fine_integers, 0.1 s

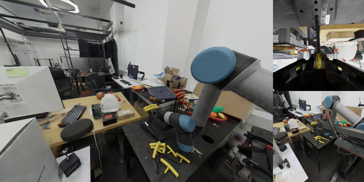R 687 48 161, 92 -19 -35, 23 97 7, 12. Camera 332 527 568, 71 -61 -36, -65 -76 1
68654,4786,16097,2683,19123,-887,1197

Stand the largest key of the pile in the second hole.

68654,4785,14592,2675,19116,-887,9
